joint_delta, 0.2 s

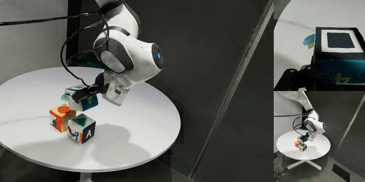R joints -4 27 -18 -114 56 107 39, 553 -38 193, 4 74 -67, 100 -5 0, 72. Camera 97 -468 534, 82 40 -42, 51 -83 20

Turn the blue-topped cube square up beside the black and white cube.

R357689516704518299426460
